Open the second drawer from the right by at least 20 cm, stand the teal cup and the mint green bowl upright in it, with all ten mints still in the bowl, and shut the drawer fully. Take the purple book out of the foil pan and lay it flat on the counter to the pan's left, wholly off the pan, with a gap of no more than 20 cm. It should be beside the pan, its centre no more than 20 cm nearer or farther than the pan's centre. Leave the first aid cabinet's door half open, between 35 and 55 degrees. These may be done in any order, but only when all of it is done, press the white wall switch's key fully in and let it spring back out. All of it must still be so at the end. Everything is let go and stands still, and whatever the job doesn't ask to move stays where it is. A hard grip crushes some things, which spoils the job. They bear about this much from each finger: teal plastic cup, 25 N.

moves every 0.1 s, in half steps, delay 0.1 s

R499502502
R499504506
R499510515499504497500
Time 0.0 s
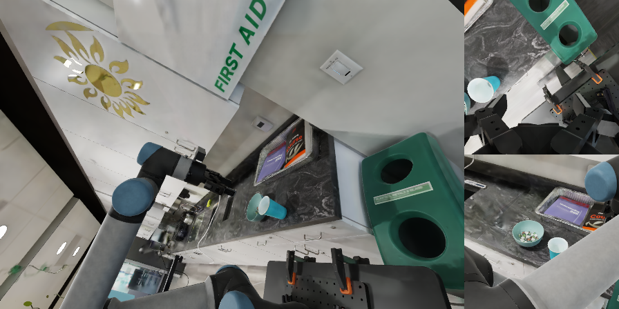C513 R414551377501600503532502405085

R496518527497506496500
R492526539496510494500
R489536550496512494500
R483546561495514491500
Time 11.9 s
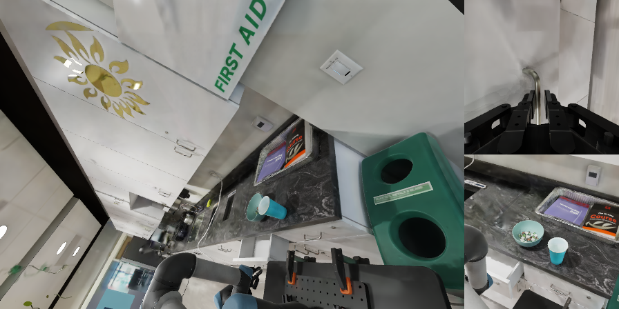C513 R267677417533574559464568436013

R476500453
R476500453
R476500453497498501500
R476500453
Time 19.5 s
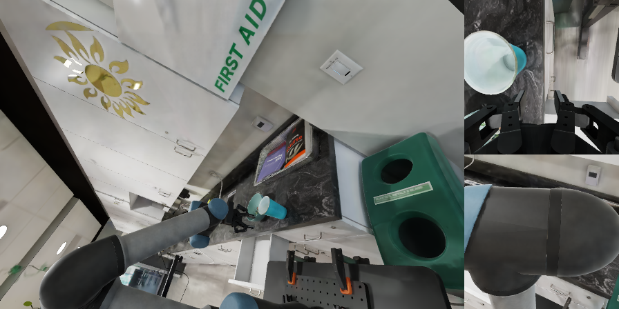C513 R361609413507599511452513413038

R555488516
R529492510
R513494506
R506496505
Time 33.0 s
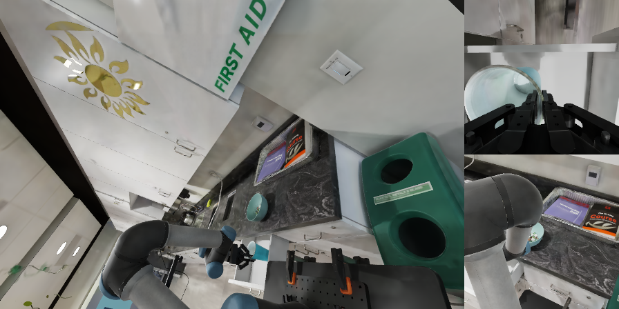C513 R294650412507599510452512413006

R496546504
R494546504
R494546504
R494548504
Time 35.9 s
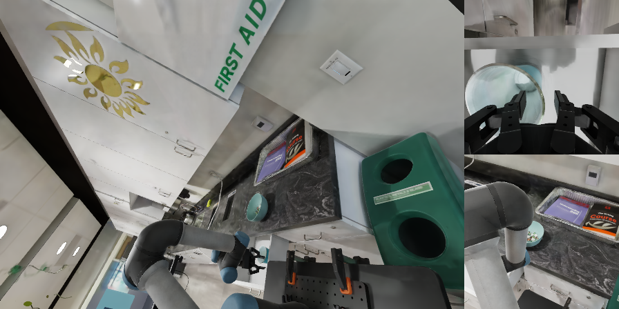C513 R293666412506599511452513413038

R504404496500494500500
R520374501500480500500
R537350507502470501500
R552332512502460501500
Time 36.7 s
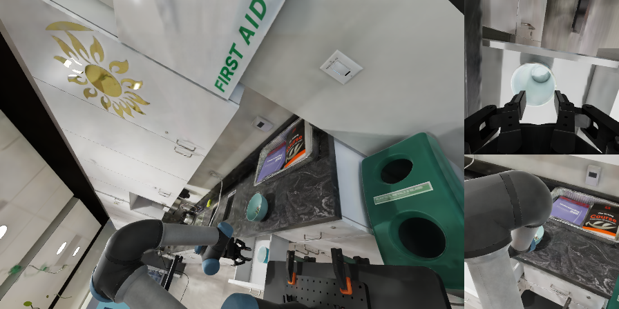C513 R299637414503599513471513405038

R539400508502472501500
R534414508502476501500
R527430504502480501500
R522444504502484501500
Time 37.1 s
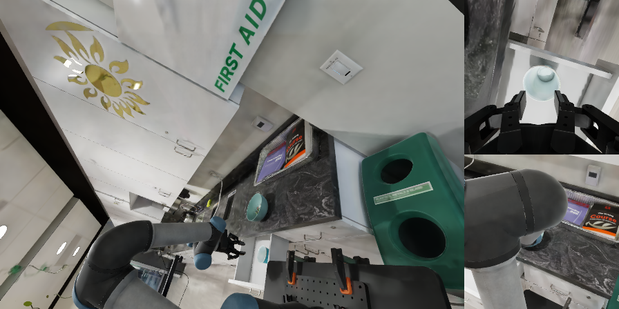C513 R304625415501599514483514403038

R515462501502490501500
R511474501500494500500
R507484499
R504490497
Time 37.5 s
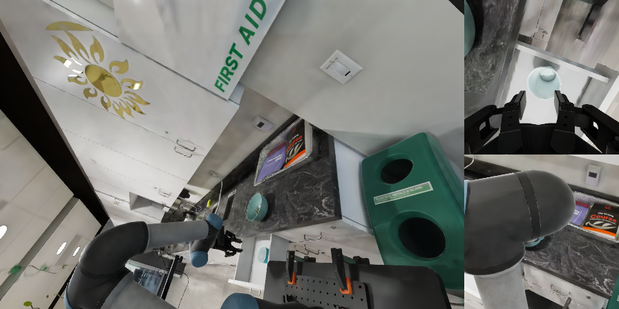C513 R305621415501599514486514402038

R503494499
R502494501
R502494501
R500496500
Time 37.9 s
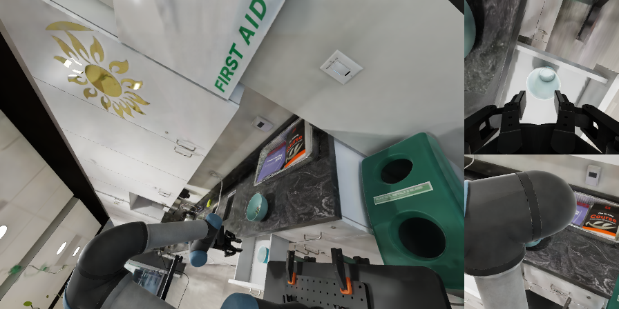C513 R306621415501599514486514402038

hold
hold
hold
hold
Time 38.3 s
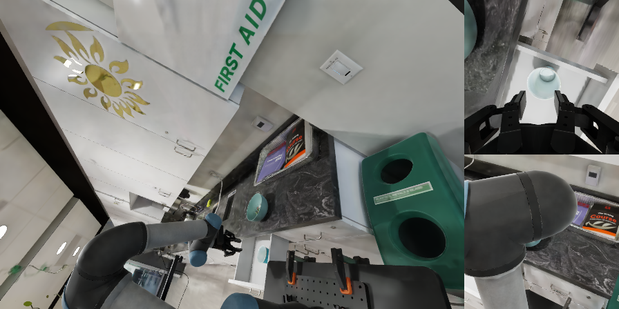C513 R306620415501599514486514402038

hold
R501502503500498500500
R507502508500494500500
R516502517500488500500
R527502527500482500500
R540502537498474499500
R553502546497468501500
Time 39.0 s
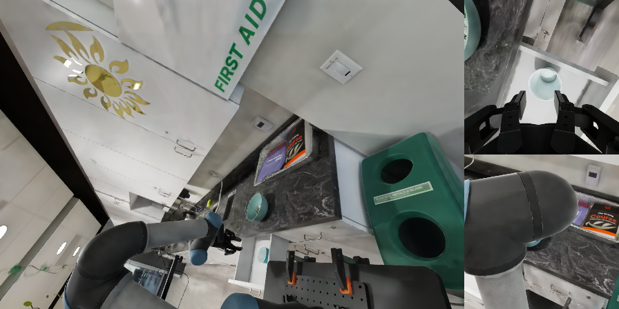C513 R308620417500599515492514401038

R565504554497462501500
R575504561499456502500
R584504566499450502500
R593504568501448503500
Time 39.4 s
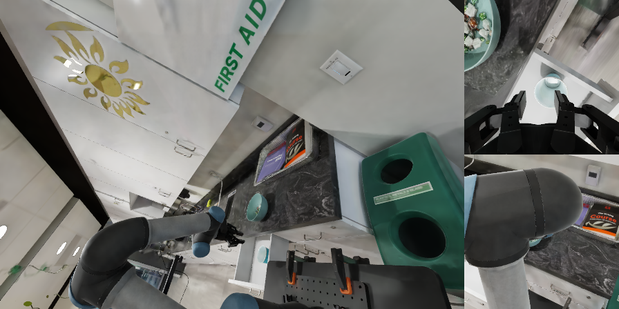C513 R317620425497599514511514402038

R600502569502444501500
R604502569504444502500
R608502566504444502500
R609502563504444502500
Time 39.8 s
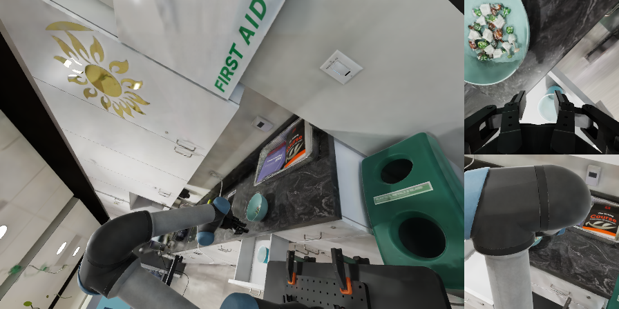C513 R329620433493599514533516407038

R608502558506446501500
R605502554506448501500
R600502547506452501500
R589502542506458501500
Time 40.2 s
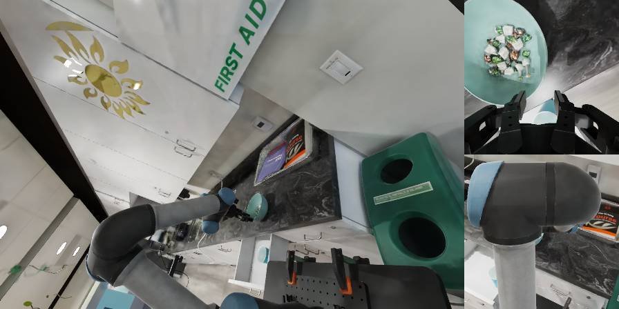C513 R340619439489598515550518416038

R579502534506464501500
R565504527506472501500
R547504519504480500500
R530504511502486501500
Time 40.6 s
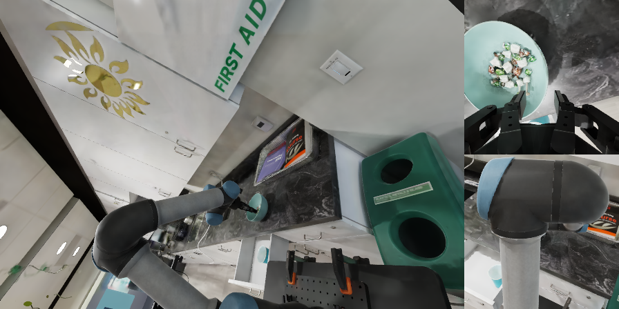C513 R350619443487598516563521425038

R517504506500492500500
R509504504
R505506503
R504506502
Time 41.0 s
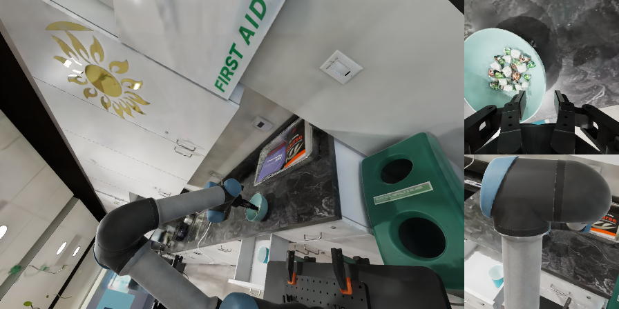C513 R351619444486598516565521426038

R502506501
R500504500
hold
hold
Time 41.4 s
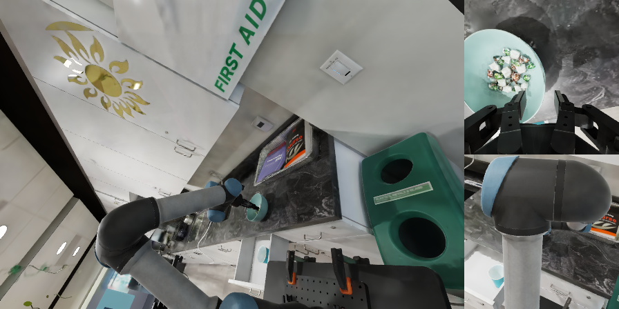C513 R351620444486598515565520427038

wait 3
R505508503
R513516506
R516526508
R517532511
R513536511
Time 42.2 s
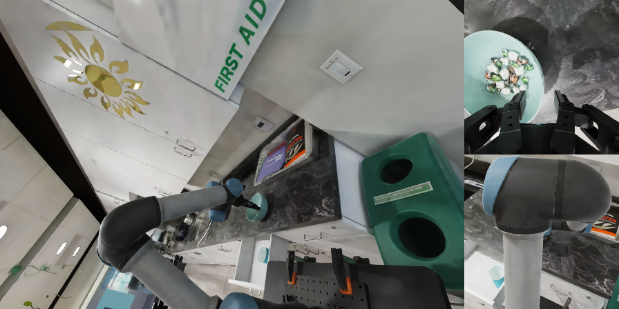C513 R353622445486598515564520426038

R506540510
R502542510502500501482
R498544508502500501482
R496538507502500501482
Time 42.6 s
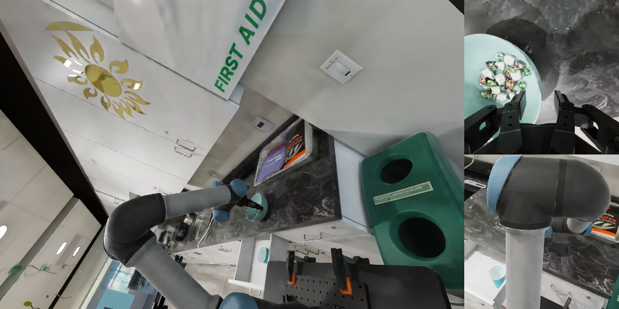C513 R353627446486598515564521426038

R497534505
R496528503500500500492
R496524503
R497518501
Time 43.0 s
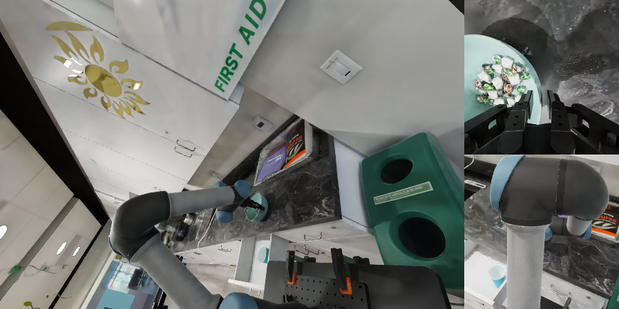C513 R353631447486598516564521426020

R497514501
R497510501500500500480
R499506502500500500480
R499504502500500500480
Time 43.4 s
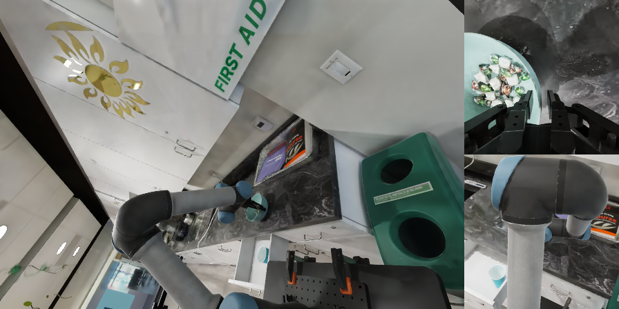C513 R353632447486598515564521426016

hold
R499500502500500500489
R499500502500500500494
R500500500500500500494
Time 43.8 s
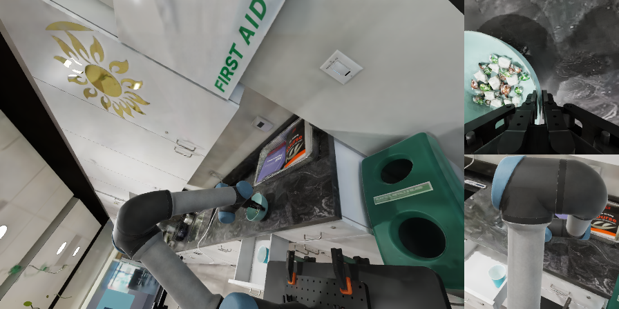C513 R353632447486598515564521426005

R500500500500500500495
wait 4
R499494497
R499488497
R497474496
R496460494
R488442488
R480430481
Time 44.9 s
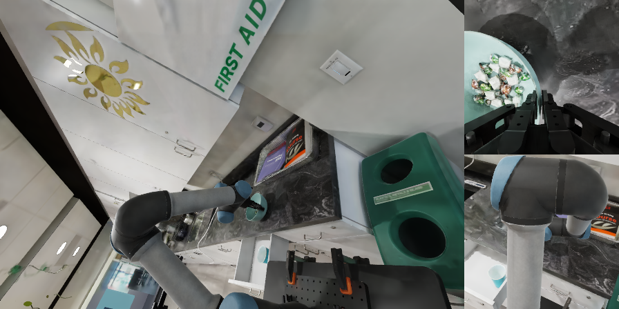C513 R352629446486598515564521426005

R460422467
R443420457
R429420445
R419420438
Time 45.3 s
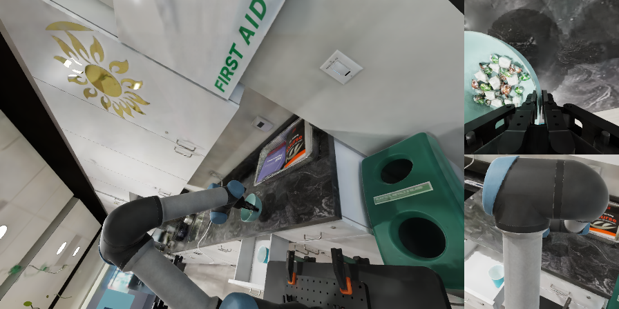C513 R346620442486598515564521426005

R413422433
R411422432
R421430439
R431440446
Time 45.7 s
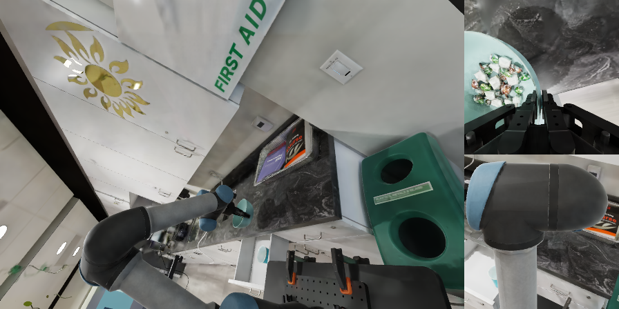C513 R337612435486598515564521426005

R445452457
R455460464
R467468472
R473474478
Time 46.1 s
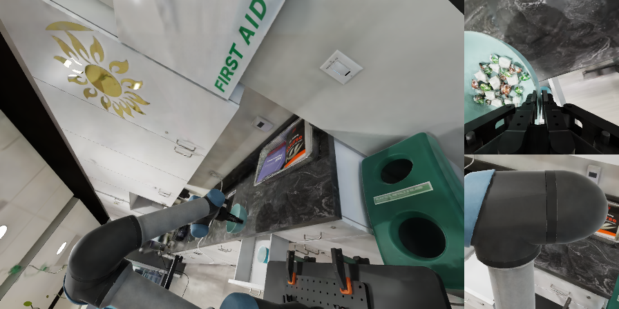C513 R330606430486598515564521426005

R483482485
R489486490
R495490493
R498494495
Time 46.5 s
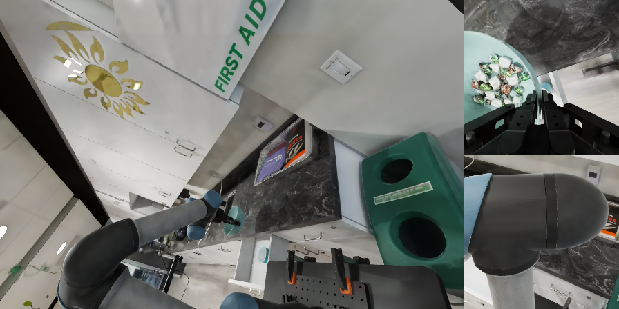C513 R328605429486598515564521426005

R499494497
R499496497
R499496497
hold
hold
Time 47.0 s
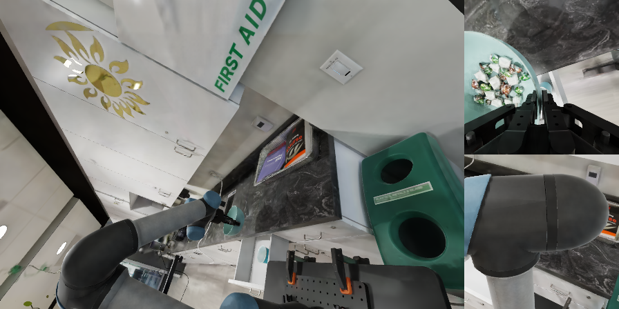C513 R328605428486598515564521426005

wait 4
R476512508
R407542521
R311588530
R211640520
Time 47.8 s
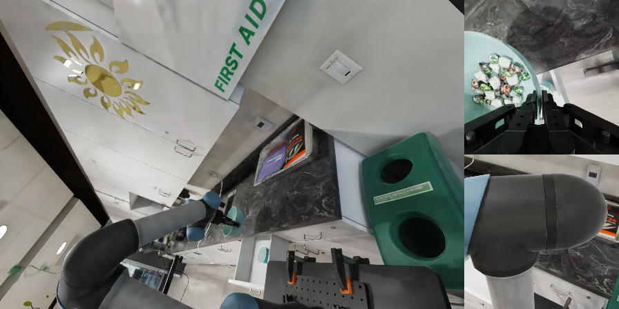C513 R318609430486598515564521426005

R244626512
R305598502
R278620475
R259638450
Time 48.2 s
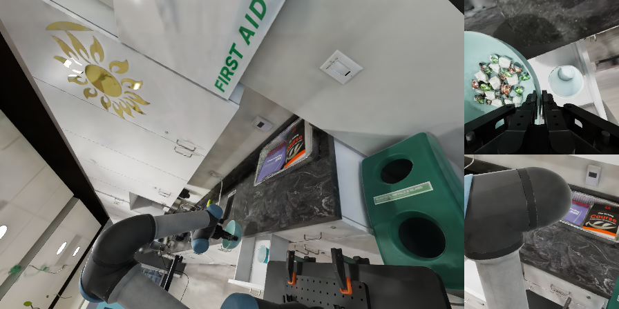C513 R293621431486598515564521426005

R298618454
R320608449
R383574462
R427548475
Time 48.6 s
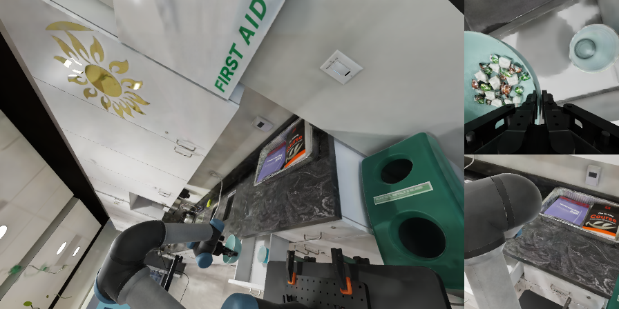C513 R269635425486598515564521426005

R461528488
R480516495
R491508500
R496506503
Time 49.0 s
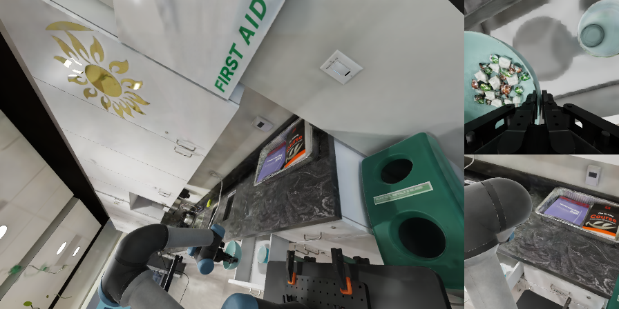C513 R264638423486598515564521426005

R499502502
hold
hold
hold
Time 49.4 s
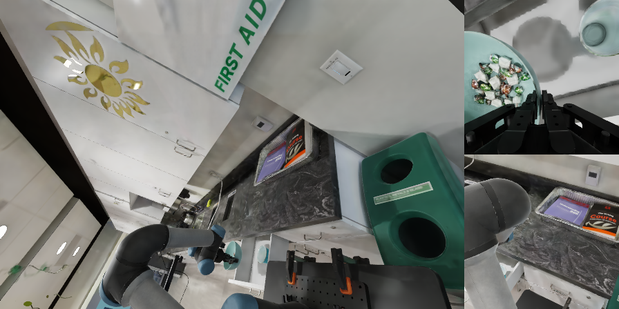C513 R264638423486598515564521426005

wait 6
R500510500
R500522500
R500534500
R500544500
R500550500
R501554498
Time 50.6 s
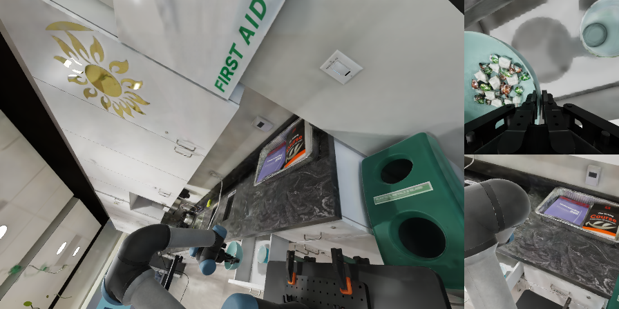C513 R264642424486598516564521426005

R501556498
R501554498
R501556498
R501556498
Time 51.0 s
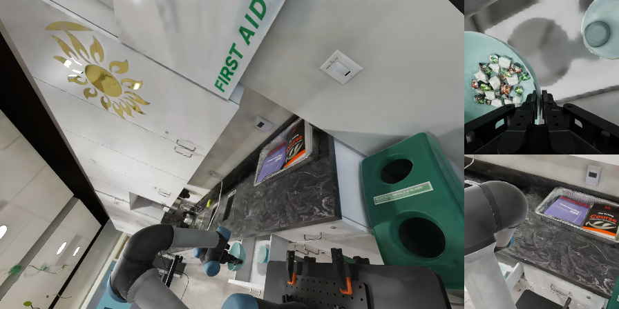C513 R264648424486598516564521426005

R500556500
R500554500
R497554501
R497554501
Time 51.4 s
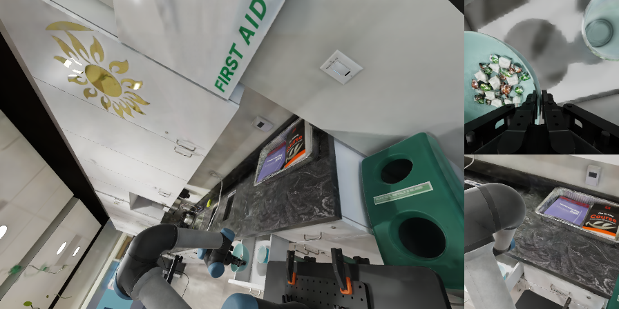C513 R264653423486598515564521426005

R497554501
R497554501
R498554499
R498554499
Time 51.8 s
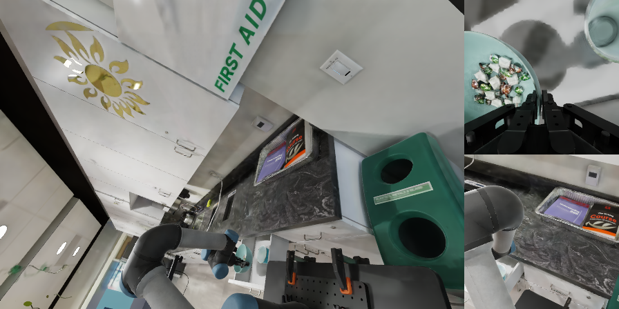C513 R264659423486598515564521426005

R498556499
R498554499
R497554501
R497554501
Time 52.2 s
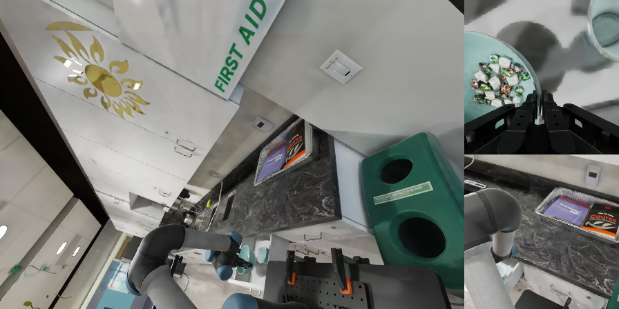C513 R264665423486598515564521426005

R497556501
R498554499
R498554499
R498554499
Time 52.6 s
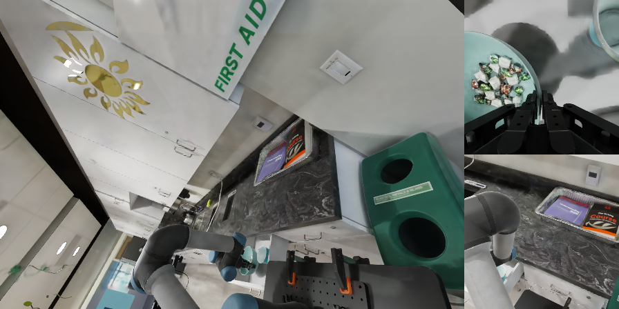C513 R264671423486598515564521426005

R498550499
R498546499
R498538499
R498532499
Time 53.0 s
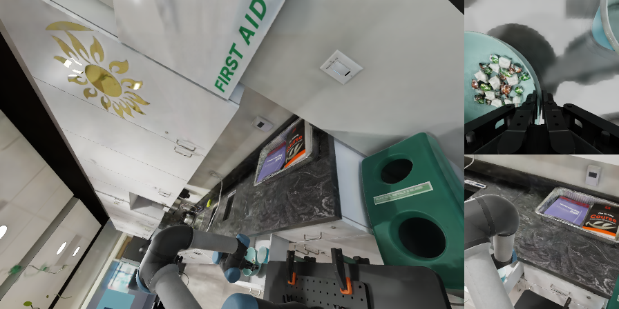C513 R264675423486598515564521426005

R498524499500500500525
R498518499500500500525
R498514499500500500525
R498510499500500500525
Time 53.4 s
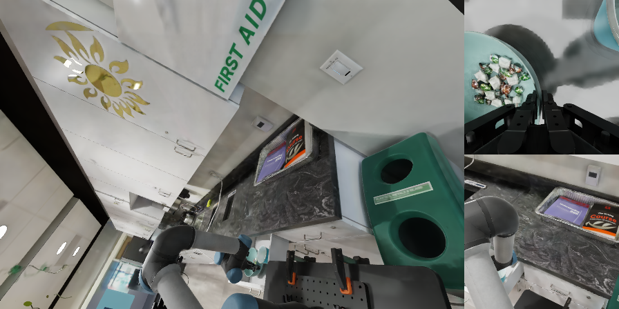C513 R264677424486598516564521426012

R498508499500500500518
R498506499
hold
hold
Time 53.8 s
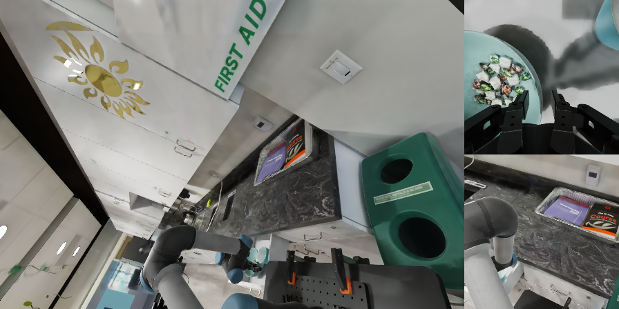C513 R264679424486598516564521426030

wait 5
R503490499
R504484497
R504470496
R507456495
R508438493
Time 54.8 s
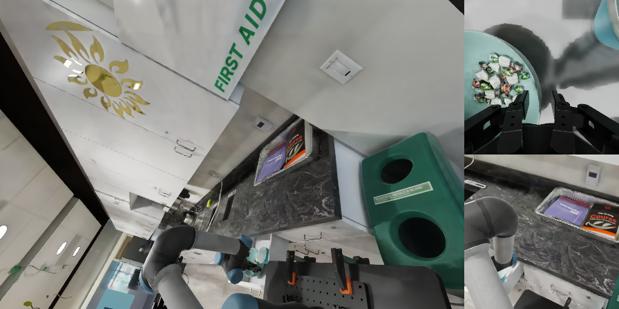C513 R264676423486598515564521426030

R512424490
R510436494
R507452495
R505470498
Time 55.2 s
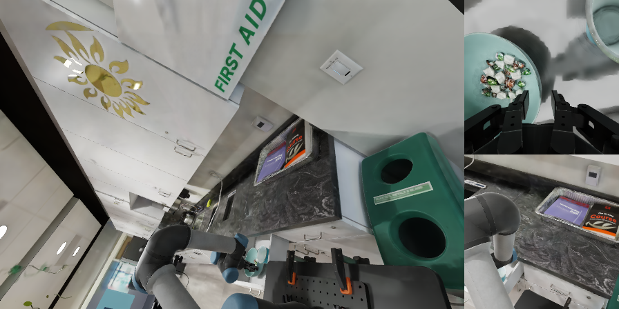C513 R265670422486598515564521426030

R504482500
R502490501
R502492501
R501494503
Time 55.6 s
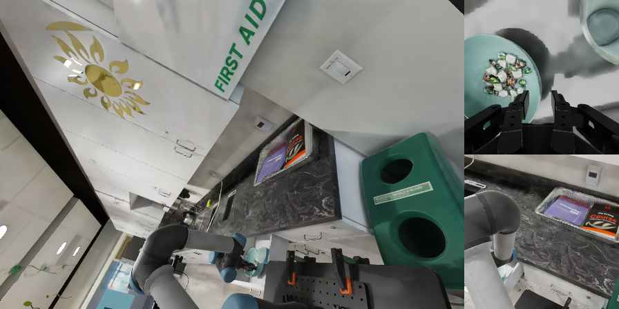C513 R265668421486598515564521426030

R501496503
hold
hold
hold
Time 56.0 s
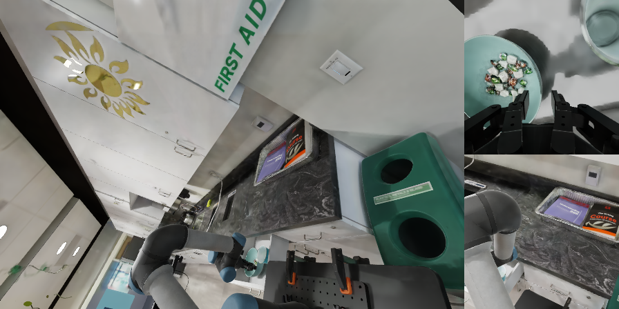C513 R265667422486598516564521426030

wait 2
R498492490500498496470
R496482480500496491470
R493462459500490482470
R489442441501486476490
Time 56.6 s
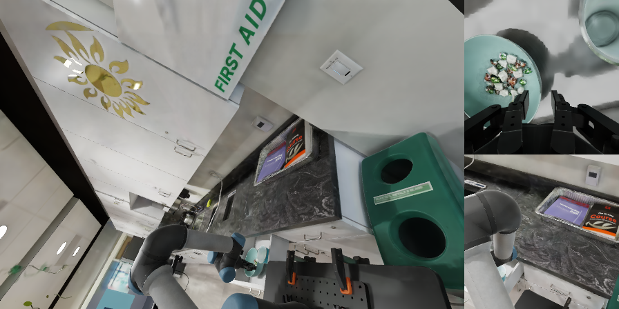C513 R265666421488598515565519427021

R485420417501482467479
R483402398502478461495
R485414403505480462500
R488432416507482468500
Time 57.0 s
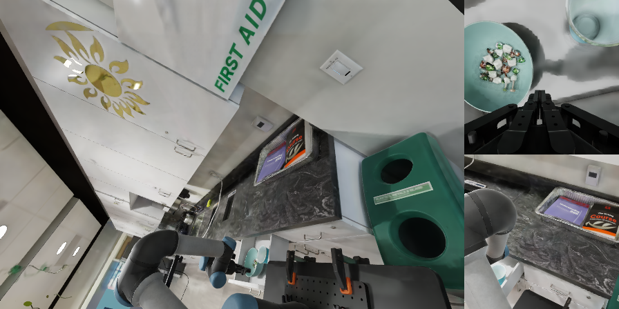C513 R263655409502599515574509433001

R492452431511484474500
R493466443511488478499
R494476453511490483499
R495484455512490484499
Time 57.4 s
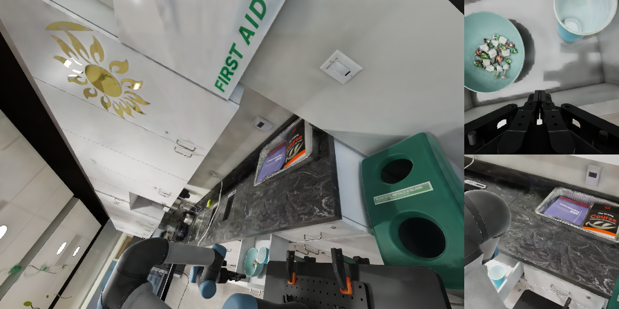C513 R262651403510598519578504437001

R497490456517490484499
R496492454519488485499
R497494456519488485499
R495494455519488485499
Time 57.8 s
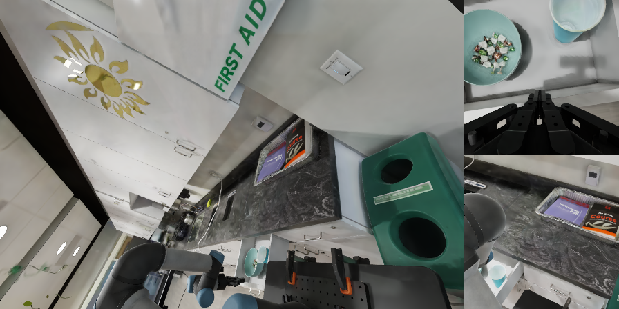C513 R262650397516595527581503442001

R496496454521488484499
R494496453521488484499
R495498455519490485499
R497506456519490485499
